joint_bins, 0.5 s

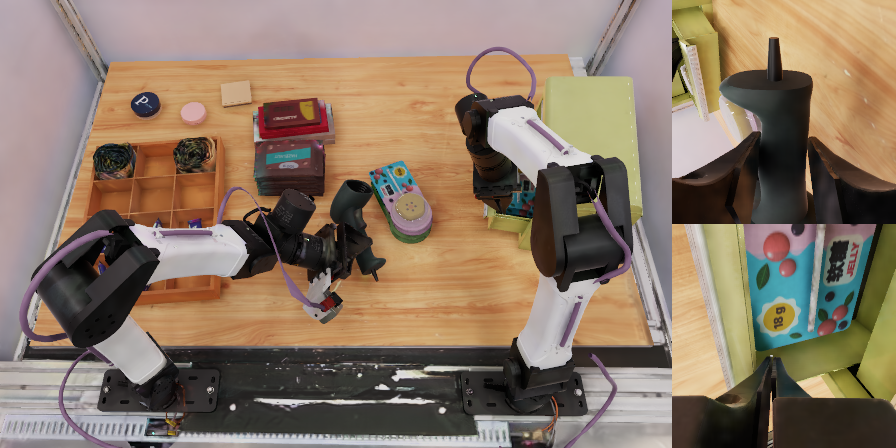R joints 11 107 79 -60 24 18, 325 -300 76, 12 -38 -92, -16 -92 36, 2. L joints -46 93 41 8 33 113, 237 -36 75, 2 -81 -58, -11 58 -81, 35. Camera -187 -27 936, 48 3 -88, 1 -100 -3

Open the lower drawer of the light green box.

129 125 128 137 93 134 8 128 128 128 128 128 128 0
